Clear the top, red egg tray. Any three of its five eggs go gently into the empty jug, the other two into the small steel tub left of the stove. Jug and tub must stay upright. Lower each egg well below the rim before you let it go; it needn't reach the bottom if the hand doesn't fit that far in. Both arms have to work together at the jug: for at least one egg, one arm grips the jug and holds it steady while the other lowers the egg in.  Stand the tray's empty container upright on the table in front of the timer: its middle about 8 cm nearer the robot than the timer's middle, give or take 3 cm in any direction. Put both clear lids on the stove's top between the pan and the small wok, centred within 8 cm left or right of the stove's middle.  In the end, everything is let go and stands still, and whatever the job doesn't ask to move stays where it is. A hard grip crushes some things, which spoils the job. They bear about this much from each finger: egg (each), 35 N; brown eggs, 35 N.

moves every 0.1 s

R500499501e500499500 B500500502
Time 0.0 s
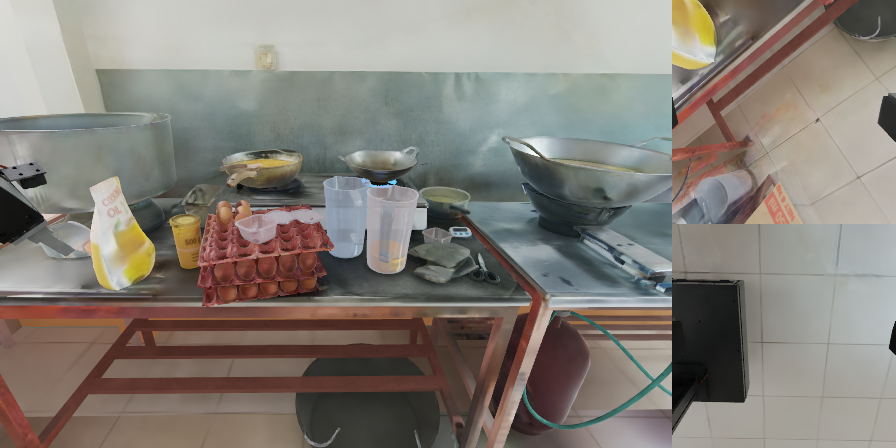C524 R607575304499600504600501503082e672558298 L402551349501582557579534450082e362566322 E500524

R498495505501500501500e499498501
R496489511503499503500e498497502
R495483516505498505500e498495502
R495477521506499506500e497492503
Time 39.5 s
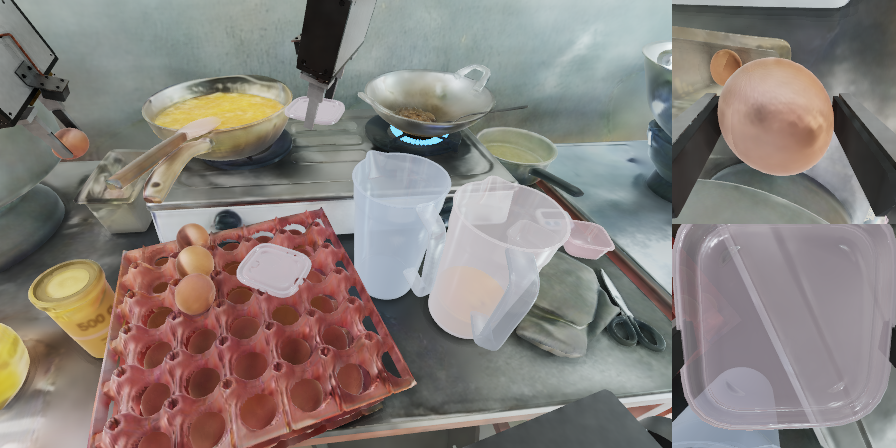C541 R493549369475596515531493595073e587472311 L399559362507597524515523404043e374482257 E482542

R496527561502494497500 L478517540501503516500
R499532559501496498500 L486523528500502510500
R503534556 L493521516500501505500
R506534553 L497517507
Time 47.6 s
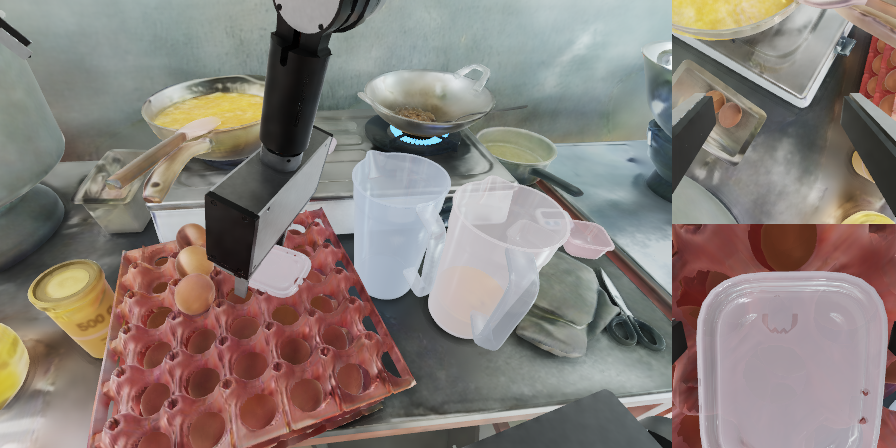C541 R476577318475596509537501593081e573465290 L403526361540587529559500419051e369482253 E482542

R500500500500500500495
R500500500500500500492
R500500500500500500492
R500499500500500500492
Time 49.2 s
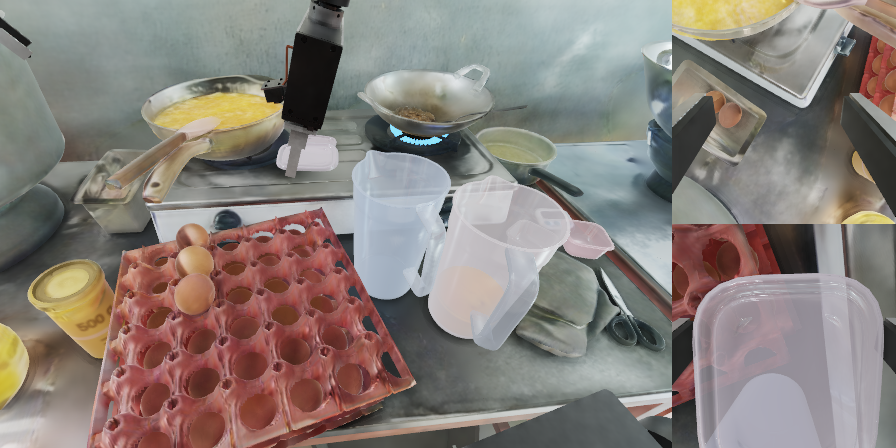C541 R485557350474597501502500600070e585474313 L403526361540587529559500419051e369482253 E482542

R514505560499483501500
R515507560500484500500
R516510560500484500500
R516523553499490500500
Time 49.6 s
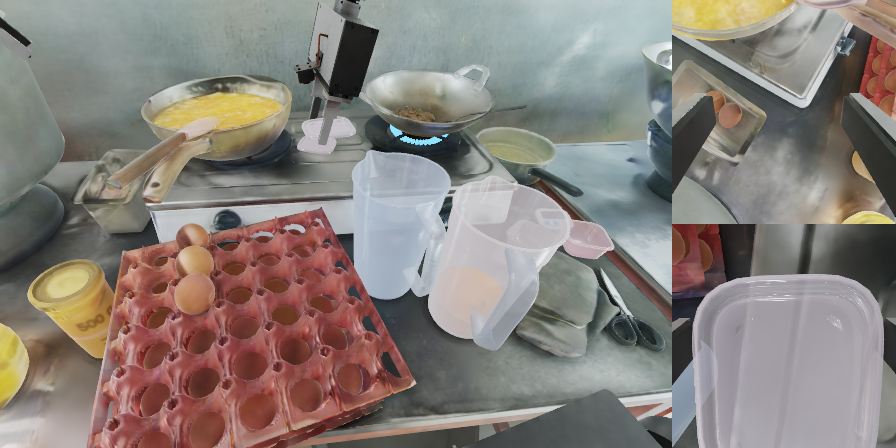C541 R492560377475597494475500597070e583488330 L403526361540587529559500419051e369482253 E482542

R517536546499497500500
R511539532
R503538522
R497532512
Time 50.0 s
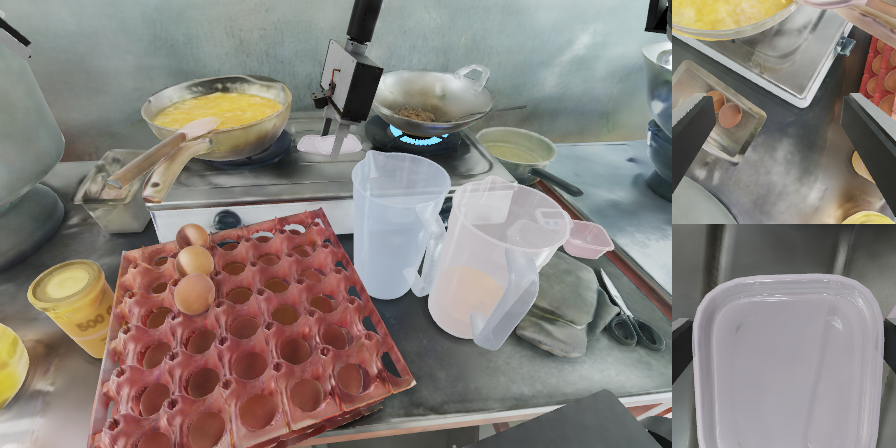C541 R496575392475596492472501596070e582498339 L403526361540587529559500419051e369482253 E482542

R494525505
R496518501
R497513499e497500500
R498506499e498498498
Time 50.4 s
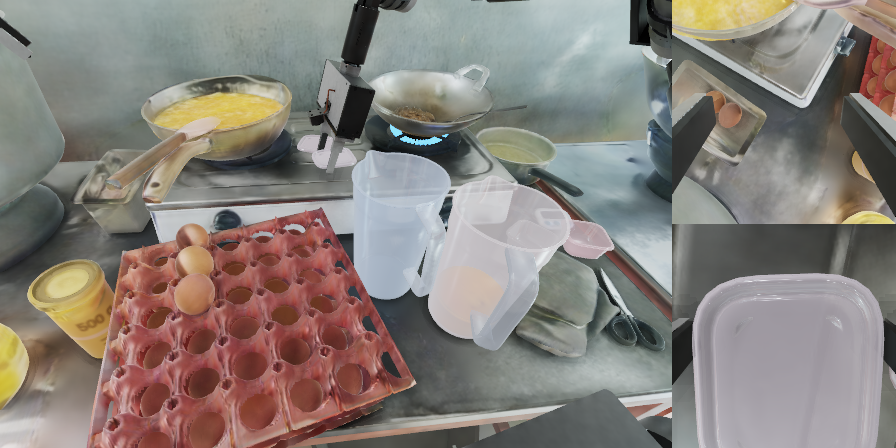C541 R494584394475597492473501596070e580502341 L403526361540587529559500419051e369482253 E482542

hold
hold
hold
R501500500500500500514
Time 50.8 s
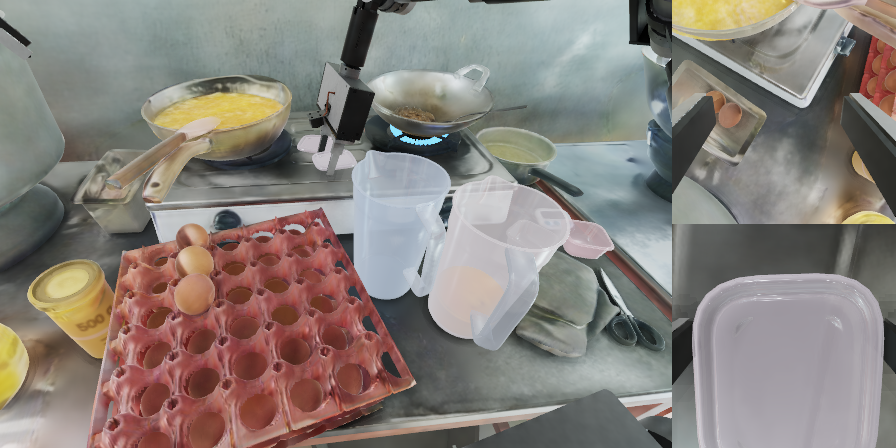C541 R494585394475597492472501596070e579502341 L403526361540587529559500419051e369482253 E482542

R500500500500500500509
hold
hold
R503492500
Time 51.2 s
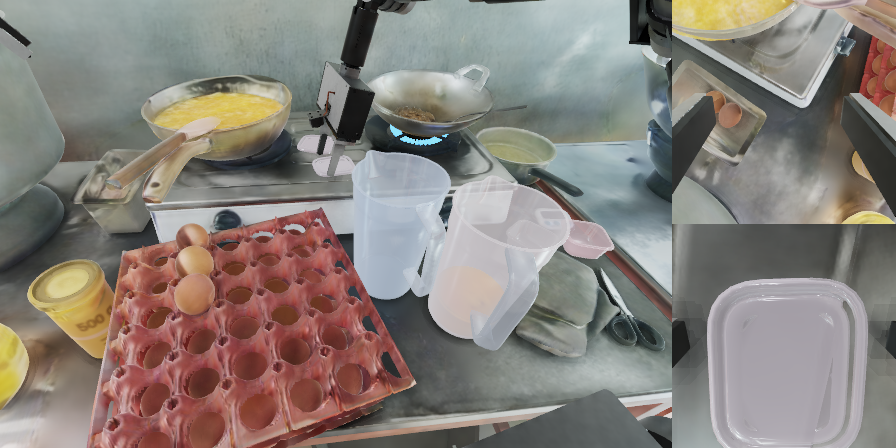C541 R494585394475597492472501596079e579502341 L403526361540587529559500419051e369482253 E482542

R505484501
R504473500
R504464497
R494458482
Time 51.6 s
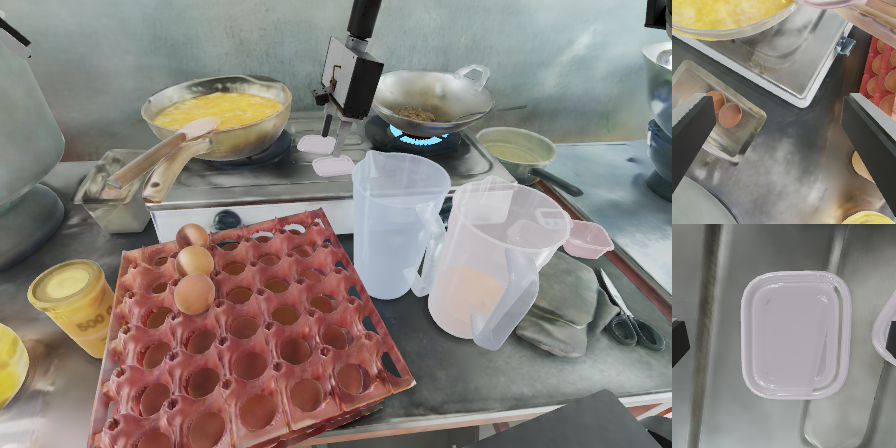C541 R496571392476597492473501596079e580496337 L403526361540587529559500419051e369482253 E482542

R485455467501502501500
R482466455501511501500
R481477447501518501500
R481484443501522501500
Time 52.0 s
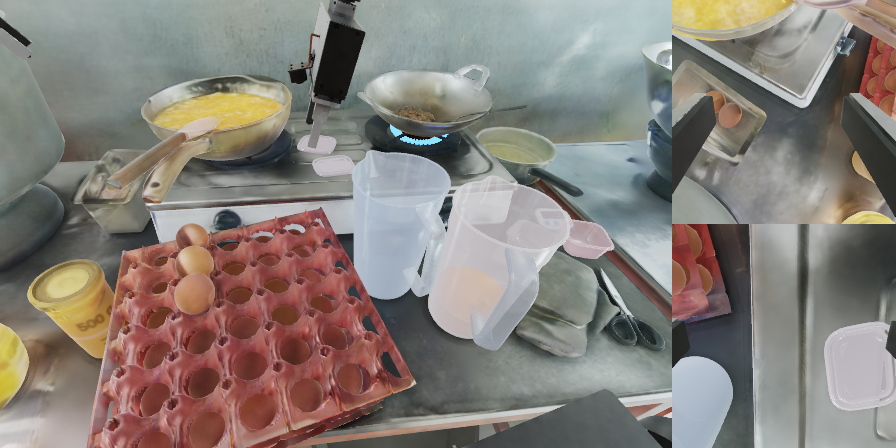C541 R488559372473596498494500600079e582482323 L403526361540587529559500419051e369482253 E482542

R481488442501525501500
R482490441502526501500e491461439
R482490441502527501500e484464432
R483490442502528500500
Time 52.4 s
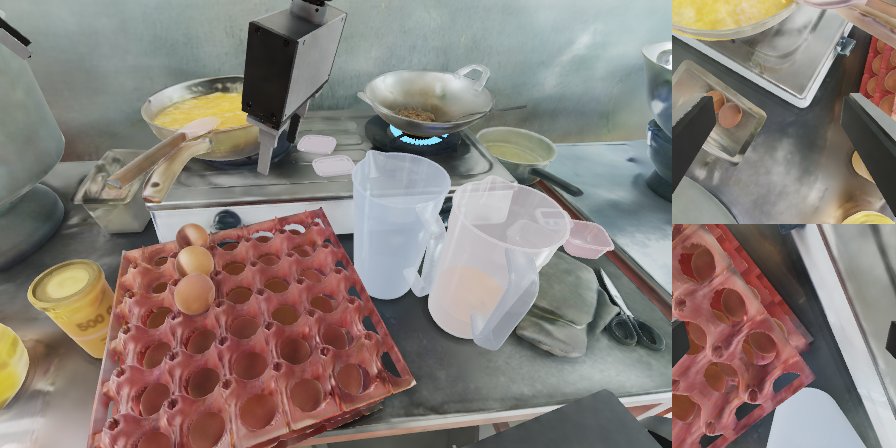C541 R480555349472595509531500595079e579468302 L403526361540587529559500419051e369482253 E482542

R481490442502528500500
R481491442502527501500
R481491443502527501500
R481491443502527501500
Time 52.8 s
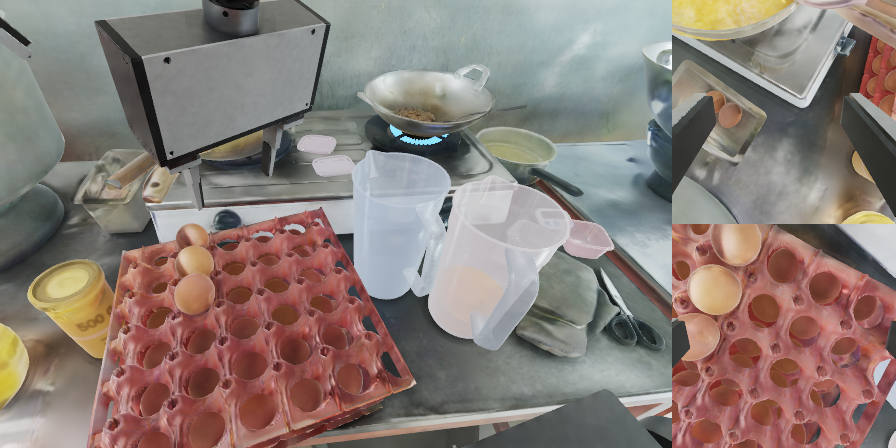C541 R470550320478595523573500568079e566463267 L403526361540587529559500419051e369482253 E482542

R481492443502526501500
R480504449502524500500
R479515457502523500500
R485526479502514500500e479511487
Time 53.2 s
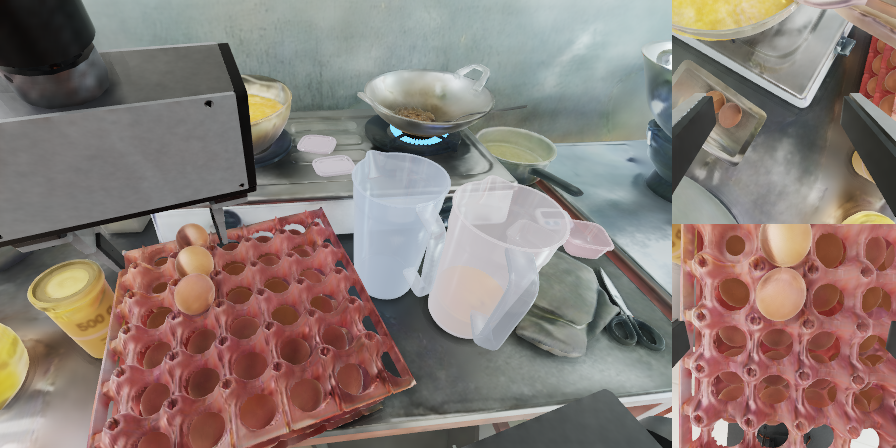C541 R462553300487594531592500539079e553468243 L403526361540587529559500419051e369482253 E482542

R492534499501505499500e488503513
R496526502
R498518504
R499508502
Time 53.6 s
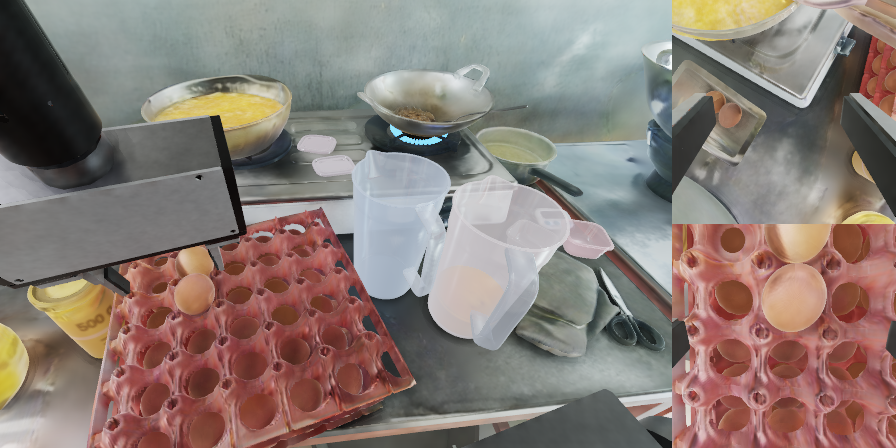C541 R460562301488594532593500536079e550469246 L403526361540587529559500419051e369482253 E482542

R500502500e503498509
Re503497508
hold
hold
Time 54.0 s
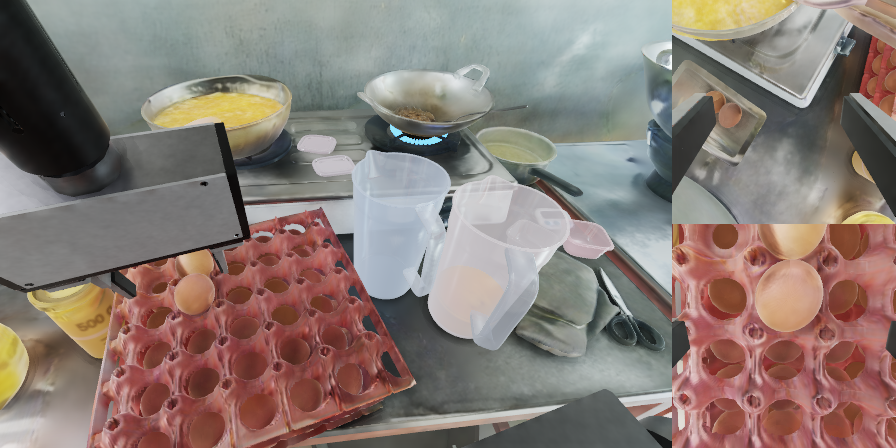C541 R460563301489594531593499536079e550469249 L403526361540587529559500419051e369482253 E482542

hold
hold
hold
R499507504500500500471
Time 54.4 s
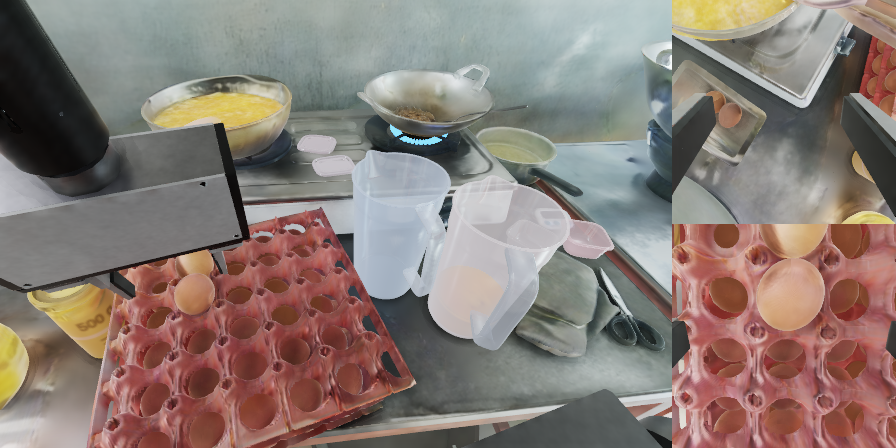C541 R460563301489594531593499536079e550469249 L403526361540587529559500419051e369482253 E482542

R498515507500500500472
R498519508500500500493
R498522509e496500522
R498520507e497499526
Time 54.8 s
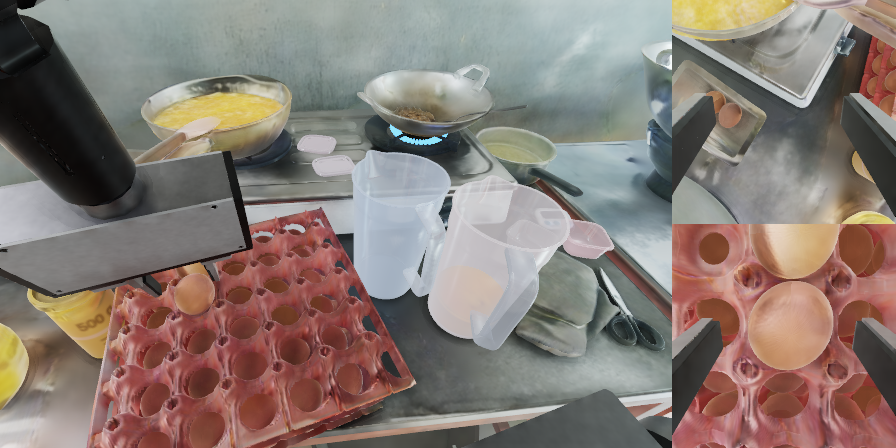C541 R459570306488594533593499536052e547470253 L403526361540587529559500419051e369482253 E482542

R498518504
R498515504
R499513503
R500507502e501500513
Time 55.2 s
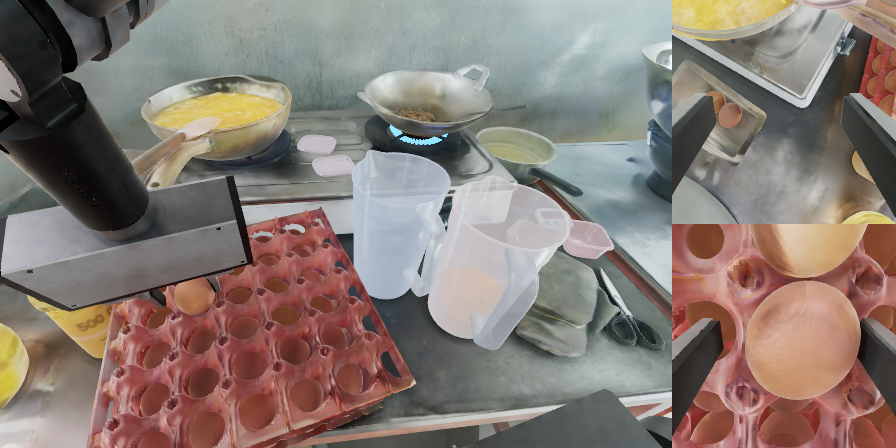C541 R458576306488594531593500536052e545470258 L403526361540587529559500419051e369482253 E482542

R500502500e503498512
hold
hold
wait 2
R500500500500500500495
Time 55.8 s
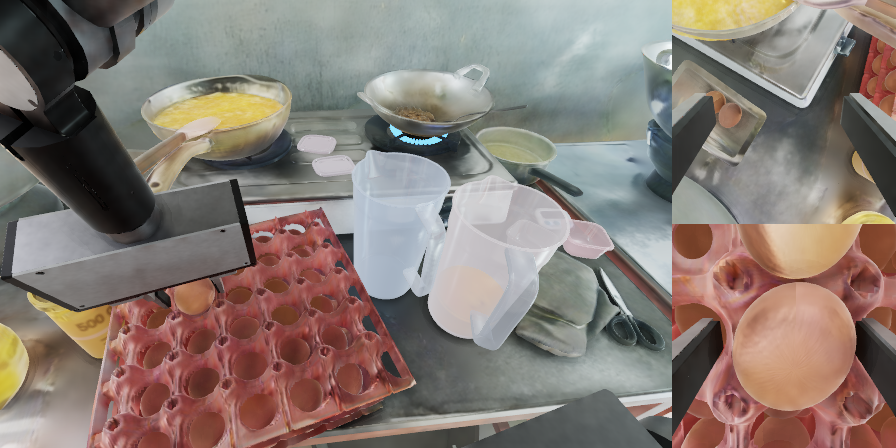C541 R458578307488594531593499536050e546470261 L403526361540587529559500419051e369482253 E482542

R500500500500500500495
R500500500500500500492
R500500500500500500492e505498515
R500500500500500500492e505498519
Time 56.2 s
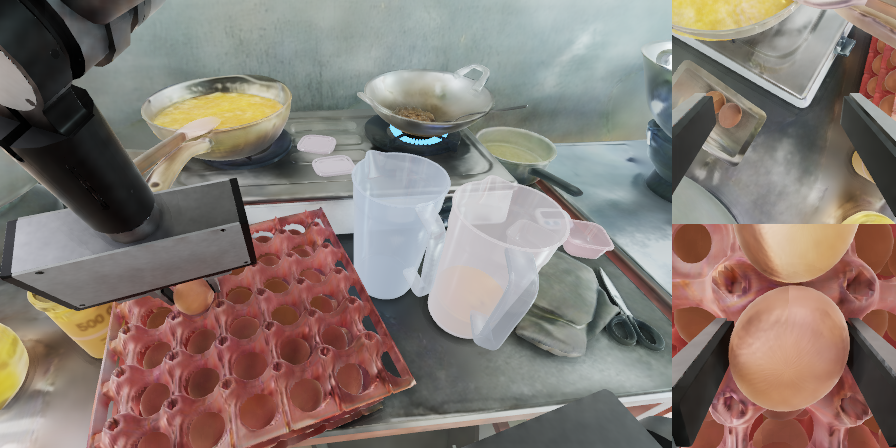C541 R458577307489594532593499536041e546470263 L403526361540587529559500419051e369482253 E482542

R500500499500499501492
R501493499500500500492
R502485498500500500495
R501474495501500501506e515494512
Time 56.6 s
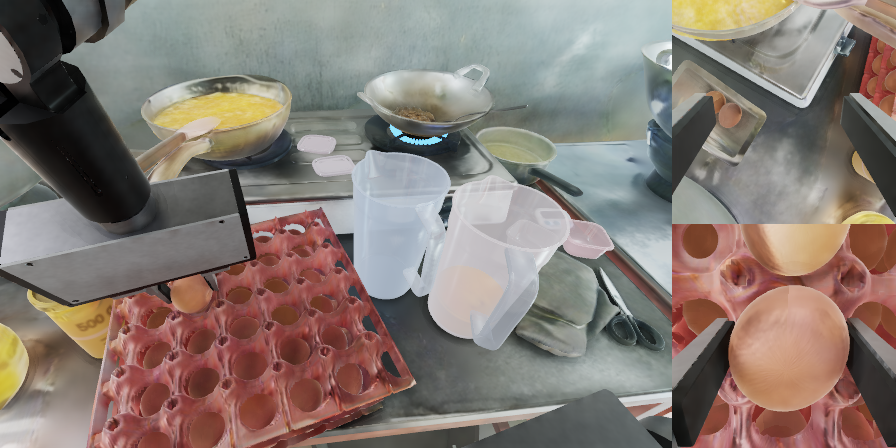C541 R459575306488594531593500536040e548469264 L403526361540587529559500419051e369482253 E482542

R503465492e518493512
R506451488
R510441486500499501500
R525451505499495500500
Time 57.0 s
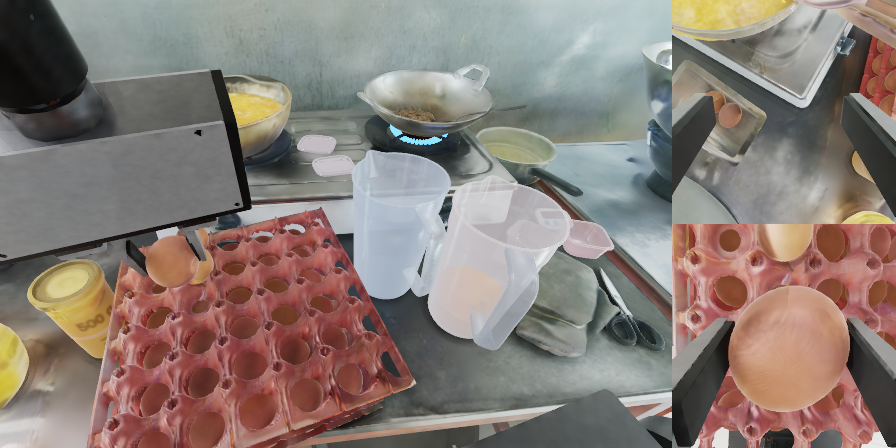C541 R464553301488595530592499539040e559465266 L403526361540587529559500419051e369482253 E482542

R542465523498492499500
R550478533496492499500
R552486538496491499500
R554489540496491498500
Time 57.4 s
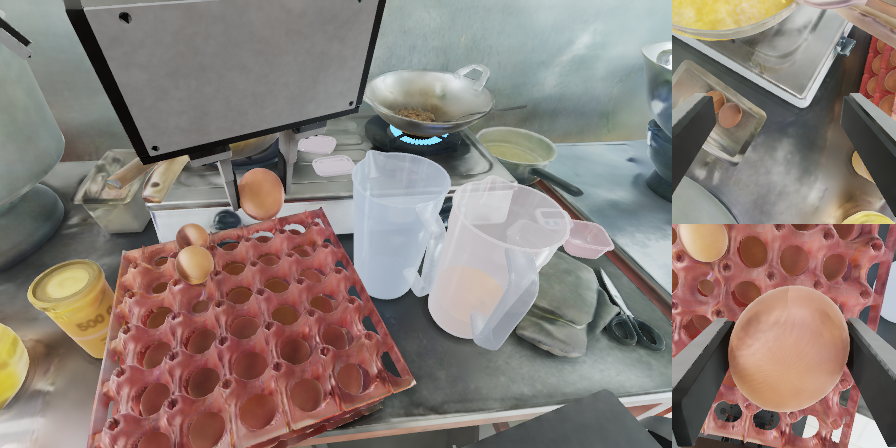C541 R482544311487596524586499551040e578461276 L403526361540587529559500419051e369482253 E482542

R553490541496491498500
R553490542496491499500e550507532
R553490542496492498500e547510528
R552491541497493498500
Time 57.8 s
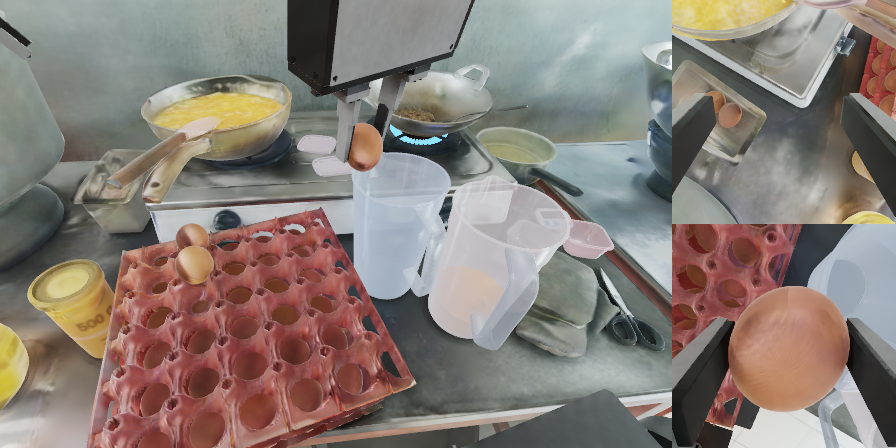C541 R508540328489598514575499566040e600464290 L403526361540587529559500419051e369482253 E482542

R550493540497492499500
R539503534498494499500
R529513528499497499500
R516516518
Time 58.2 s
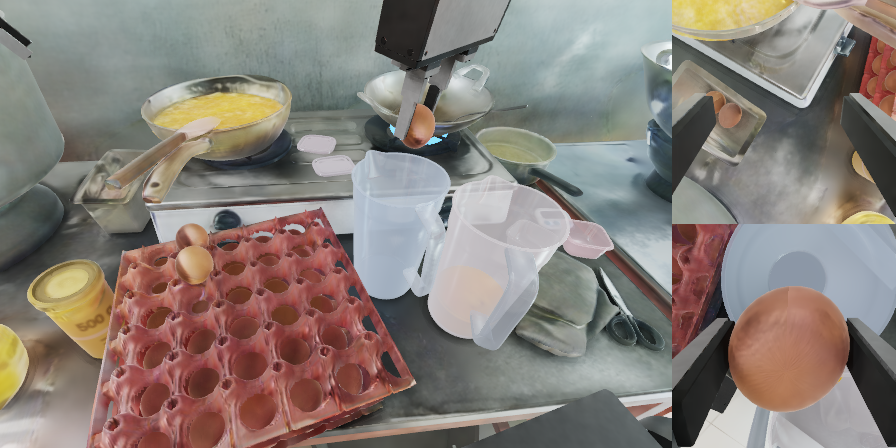C541 R522540338489599509568501573040e612469298 L403526361540587529559500419051e369482253 E482542

R505517511
R502511508
R502504506e499501501
R502502506e500500501
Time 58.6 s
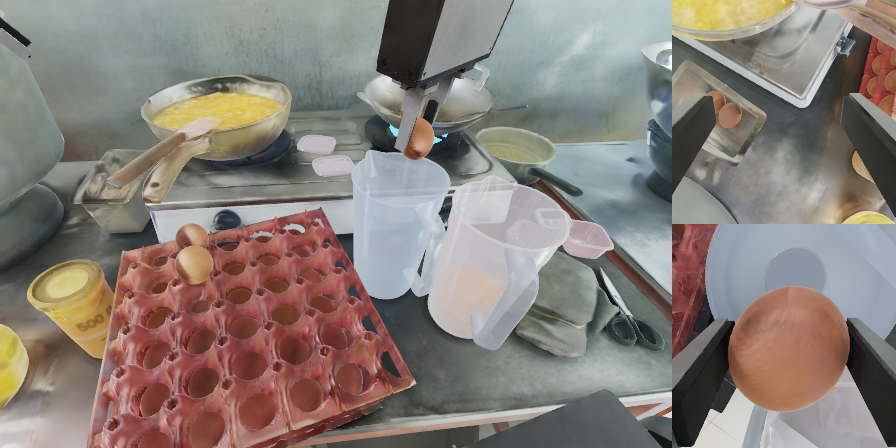C541 R523544340489599508568501573040e613469300 L403526361540587529559500419051e369482253 E482542

R503502507
R503502507
R503503507
R501502504
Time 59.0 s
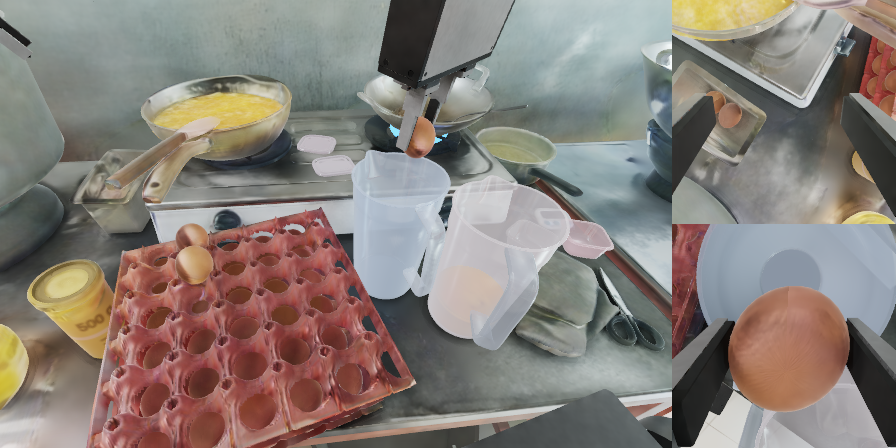C541 R523544341490599509569500572040e613469300 L403526361540587529559500419051e369482253 E482542

R501501502
hold
hold
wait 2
R500507501
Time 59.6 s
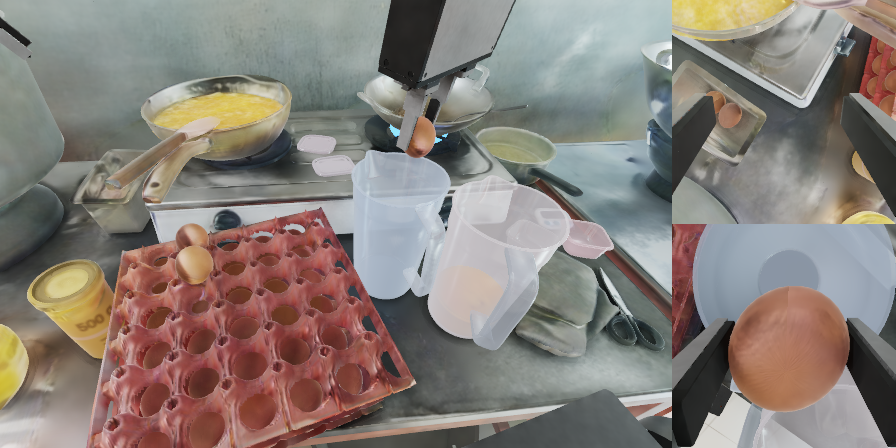C541 R523545341490599510569500572040e613470301 L403526361540587529559500419051e369482253 E482542

R499514502
R499526503
R498535504
R498539503
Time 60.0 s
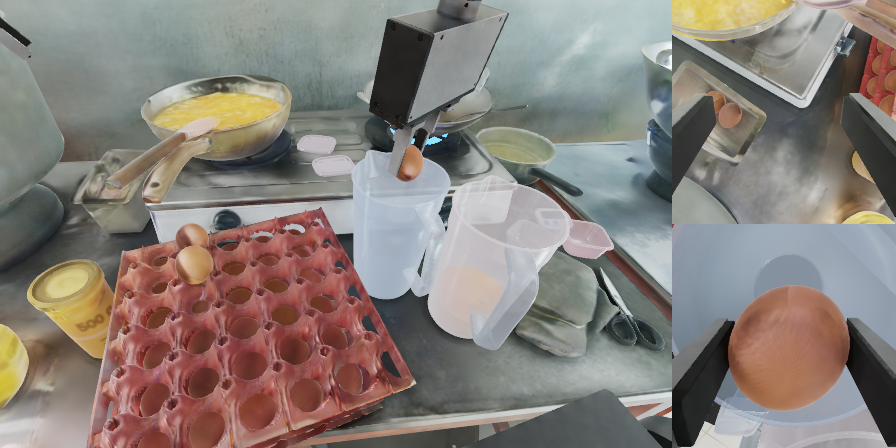C541 R522556343489599510569500572040e613471304 L403526361540587529559500419051e369482253 E482542

R497541503
R497536503
R498531502
R499525501
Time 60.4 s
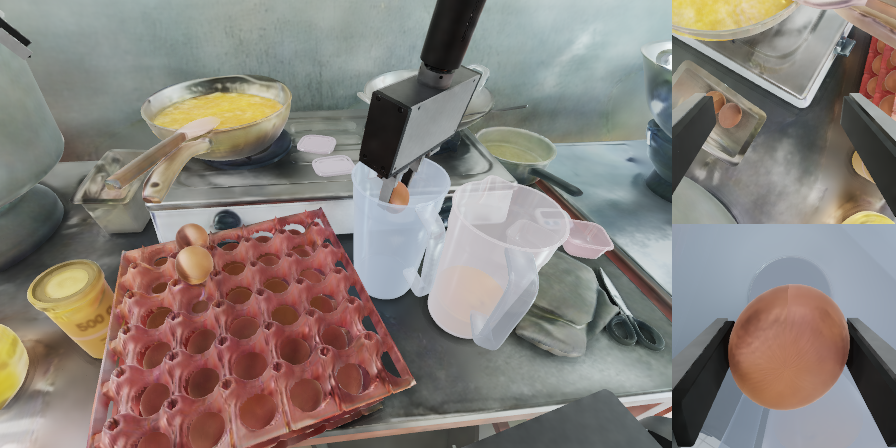C541 R521570344489599510569500572040e611473309 L403526361540587529559500419051e369482253 E482542

R499520501
R499516501
R499513500
R500507500
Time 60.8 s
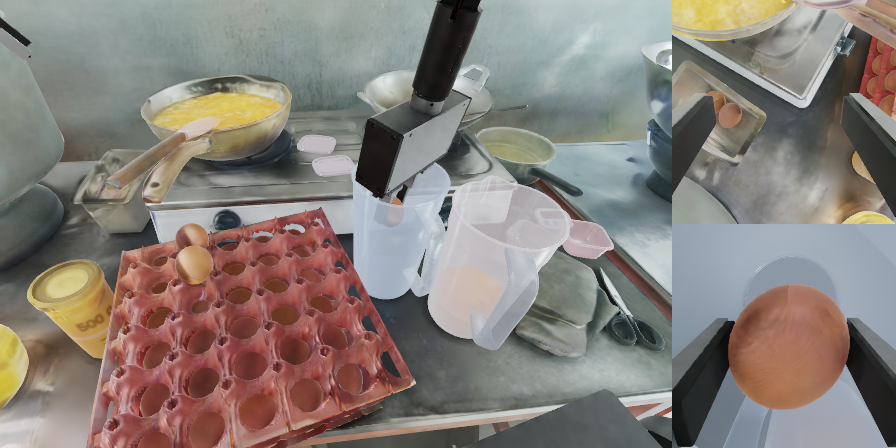C541 R520577345489599510569500572040e609474311 L403526361540587529559500419051e369482253 E482542

hold
hold
hold
R500500500500500500514
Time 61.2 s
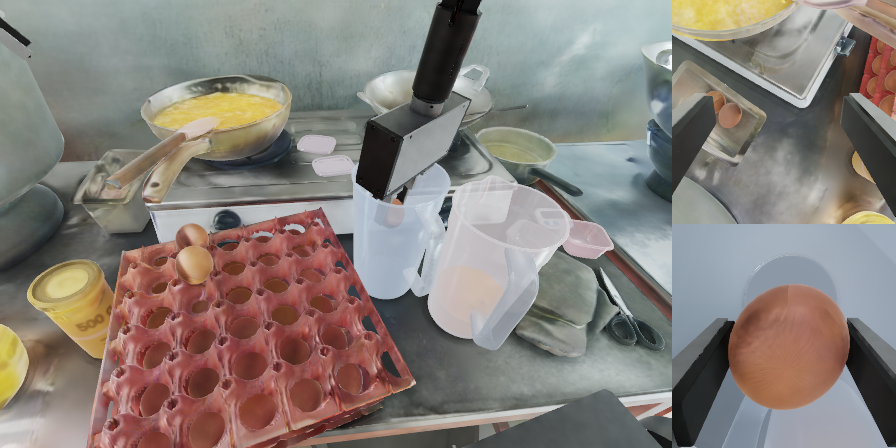C541 R520577345489599510569500572045e609475312 L403526361540587529559500419051e369482253 E482542

R500500500500500500511
hold
R500500500
R500492500
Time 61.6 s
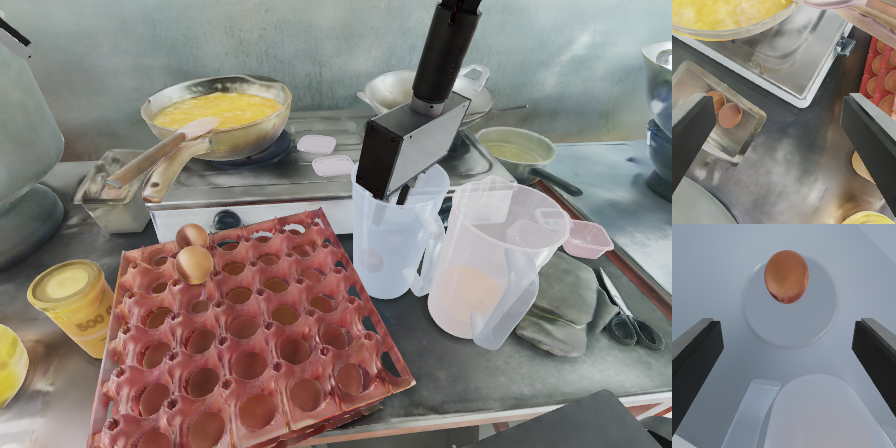C541 R520577345489599510569500572052e609475312 L403526361540587529559500419051e369482253 E482542

R501485499
R503471497e509499494
R504458496e511496489
R501448495
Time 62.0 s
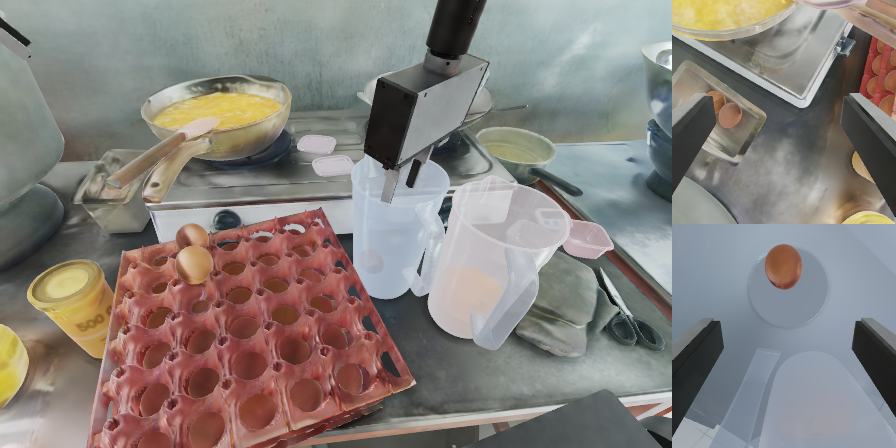C541 R522563343491599509569500572052e611473307 L403526361540587529559500419051e369482253 E482542

R501442494
R481458483504504503500
R461477473507508505500
R455491468508508504500
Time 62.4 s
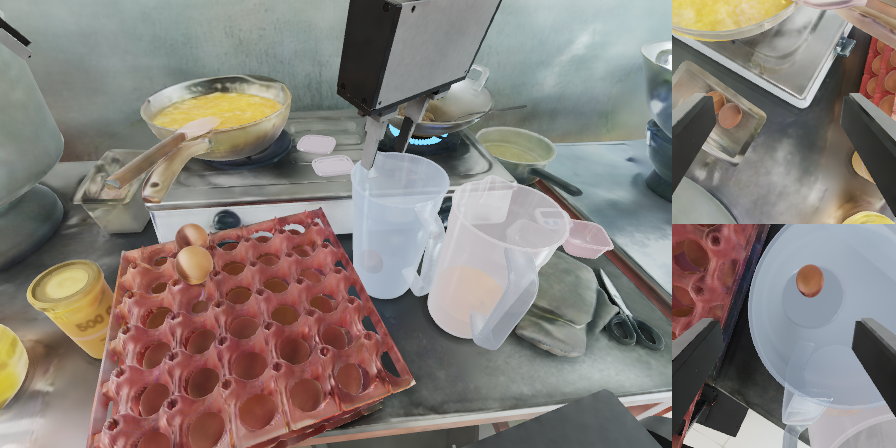C541 R514548336487598515574500567052e608468298 L403526361540587529559500419051e369482253 E482542

R451500468509509504500e460480456
R451503467508509504500e456483452
R452502468508509504500
R452503468509509504500
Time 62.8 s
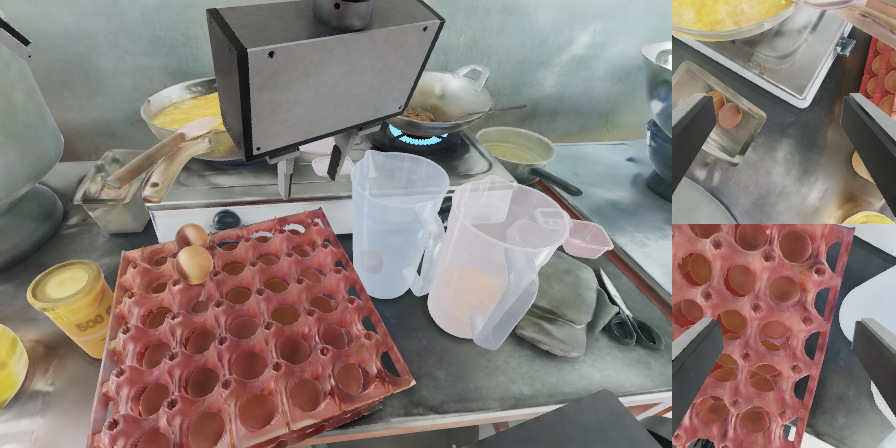C541 R490548321483594530584498554052e588461277 L403526361540587529559500419051e369482253 E482542

R451503468509509504500
R451503468508509504500
R450504469508509505500
R454516480508507504500e452513458
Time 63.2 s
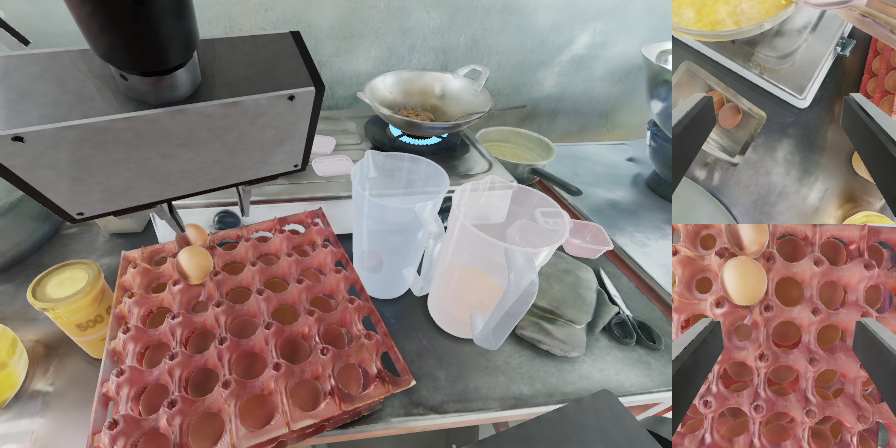C541 R470549309481589542591500542052e570461259 L403526361540587529559500419051e369482253 E482542

R459527490507506502500e452517470
R474530502504504501500
R487530511
R494522510
